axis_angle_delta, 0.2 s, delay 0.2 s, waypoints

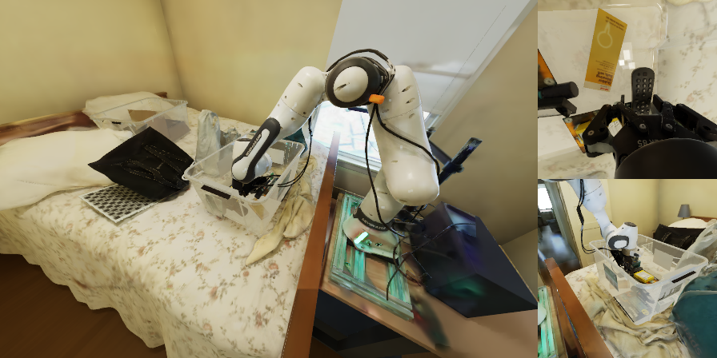R 577 111 49, 3 20 -98, 14 97 21, 65. Camera 223 556 679, 31 -72 -63, -89 -44 7

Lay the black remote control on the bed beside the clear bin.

position: 0.5 0.7 -0.8; rotation: 0.69 -0.70 0.18 0.3; gripper: 6.0
